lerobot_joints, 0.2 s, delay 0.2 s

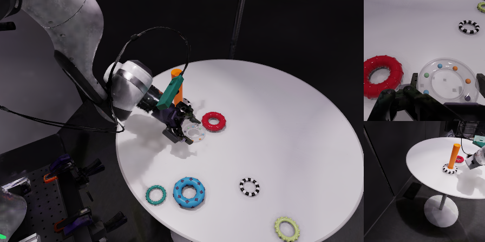R joints 0 30 7 -125 -106 133 -29, 615 -56 67, 54 -63 -55, -77 -64 -1, 84. Camera 317 -470 691, 34 58 -74, 86 -51 0
{"j1.pos": 0.1, "j2.pos": 29.9, "j3.pos": 6.9, "j4.pos": -124.7, "j5.pos": -105.8, "j6.pos": 133.0, "j7.pos": -28.9, "grip.pos": 96}

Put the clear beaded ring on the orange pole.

{"j1.pos": 0.2, "j2.pos": 12.9, "j3.pos": 10.1, "j4.pos": -129.9, "j5.pos": -89.1, "j6.pos": 133.9, "j7.pos": -46.7, "grip.pos": 51}
